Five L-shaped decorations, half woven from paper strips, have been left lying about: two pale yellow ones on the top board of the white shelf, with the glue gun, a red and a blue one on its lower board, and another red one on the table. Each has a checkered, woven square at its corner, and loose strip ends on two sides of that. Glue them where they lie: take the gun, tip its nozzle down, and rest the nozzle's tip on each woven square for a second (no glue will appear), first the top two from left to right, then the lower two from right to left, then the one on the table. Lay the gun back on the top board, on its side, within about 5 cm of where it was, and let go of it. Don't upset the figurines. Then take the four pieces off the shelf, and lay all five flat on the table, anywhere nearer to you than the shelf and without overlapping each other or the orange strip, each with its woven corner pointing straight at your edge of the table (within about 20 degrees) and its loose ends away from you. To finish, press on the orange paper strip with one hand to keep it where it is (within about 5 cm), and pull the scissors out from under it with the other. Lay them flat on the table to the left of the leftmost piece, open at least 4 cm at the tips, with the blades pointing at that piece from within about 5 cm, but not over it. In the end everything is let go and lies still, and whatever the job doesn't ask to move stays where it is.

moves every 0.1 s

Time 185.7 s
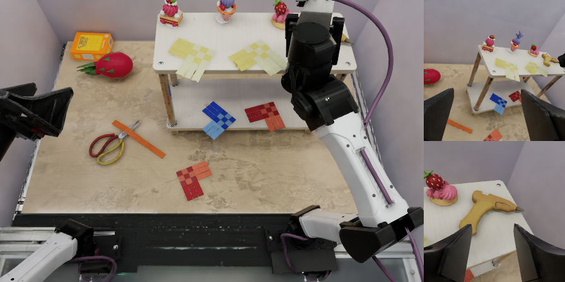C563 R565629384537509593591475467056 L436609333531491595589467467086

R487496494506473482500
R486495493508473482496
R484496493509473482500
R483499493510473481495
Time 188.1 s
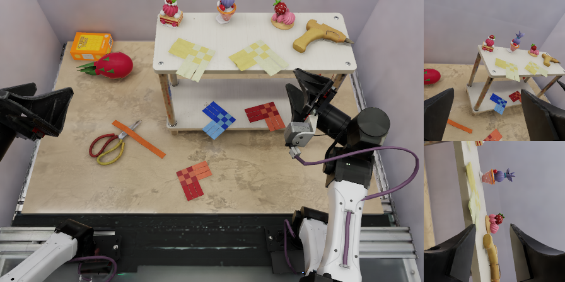C563 R547643363421494561512401506046 L436609333531491595589467467086

R483529508510478485500
R483524511507482489495
R483520511505486493495
R484513508503490496500
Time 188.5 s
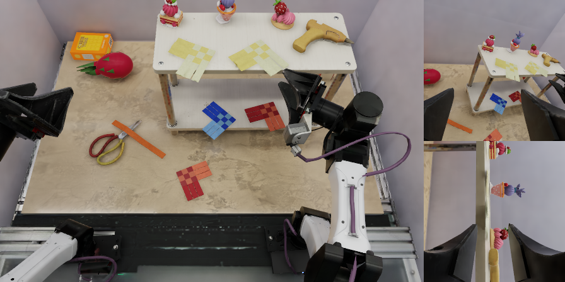C563 R544650368413499550502400501042 L436609333531491595589467467086

R487508507501493498494
R490503505501496499494
R492503508499497500495
R494503510
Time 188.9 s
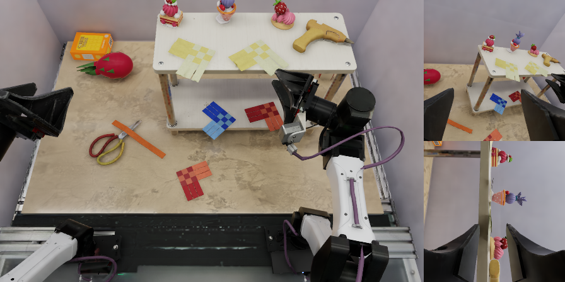C563 R540651370411499546500400498036 L436609333531491595589467467086

R496502509
R496500508
R496499508
R496499506
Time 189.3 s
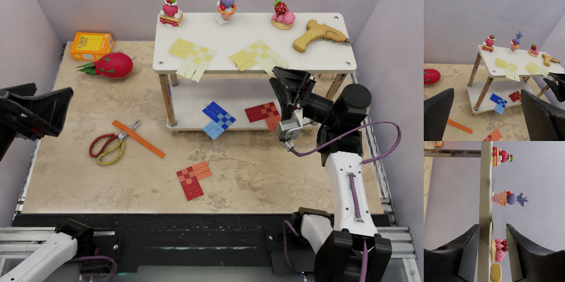C563 R539651372411499546500400498036 L436609333531491595589467467086

R498500504
R499501502
hold
hold
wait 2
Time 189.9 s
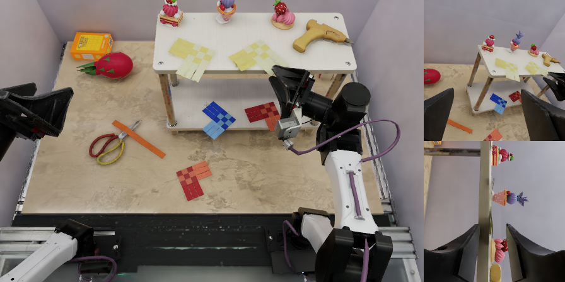C563 R539651373412499547500400498036 L436609333531491595589467467086

hold
hold
R499501499
R499501499
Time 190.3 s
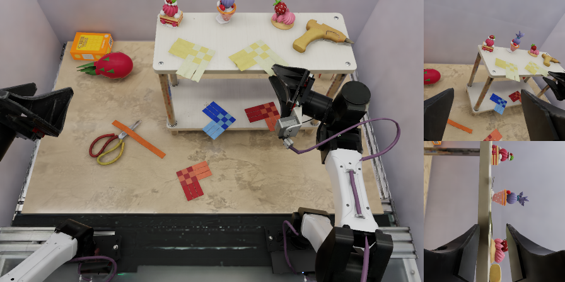C563 R539651373411499546500400498036 L436609333531491595589467467086

hold
hold
hold
hold
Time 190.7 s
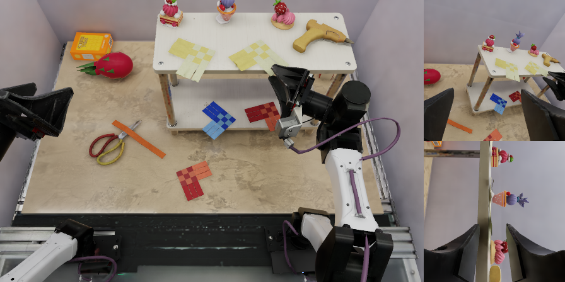C563 R539651373411499545500400499036 L436609333531491595589467467086

hold
R500501500
hold
R499501501
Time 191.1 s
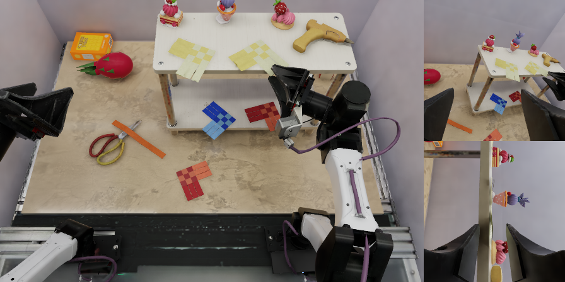C563 R539651373411499545500400500036 L436609333531491595589467467086

R498501501
R497501501500500500492
R497501502500500500492
R498501502500500500483
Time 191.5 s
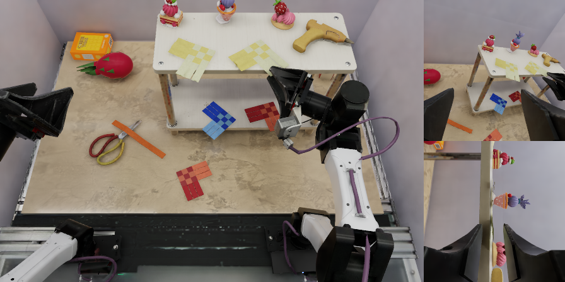C563 R538651373410500544501400500028 L436609333531491595589467467086

R499501502500501500488
R500500502501501500482
R500499502501501500490
R501498501501501500485
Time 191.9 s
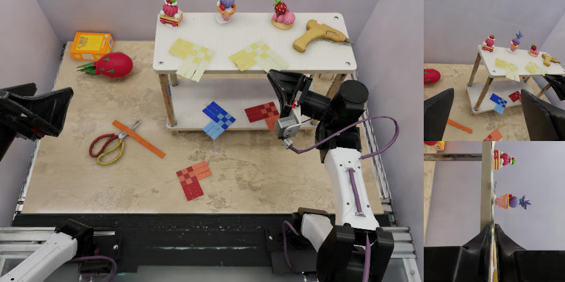C563 R538652373410500544501400501005 L436609333531491595589467467086

R501497501501501499493
R501490498
R501483496
R500480494
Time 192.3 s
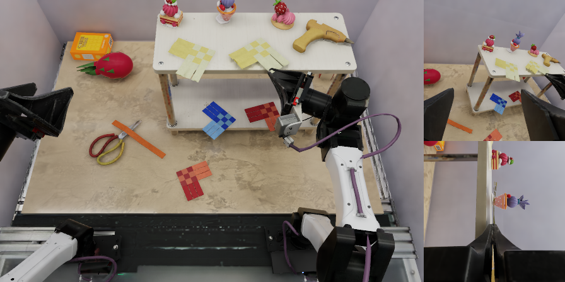C563 R538649373410500544501400502001 L436609333531491595589467467086

R501480492
R501487493
R501493495
R501498497
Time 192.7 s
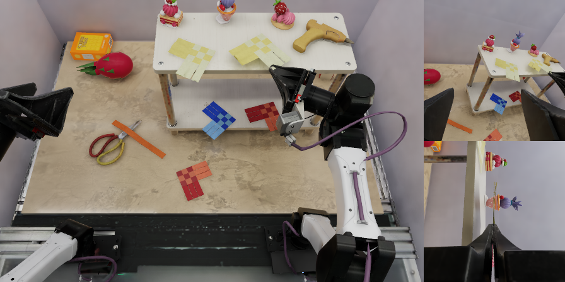C563 R537645371410500544501400502001 L436609333531491595589467467086

R501499498
R501498498
R500497498
R500497498
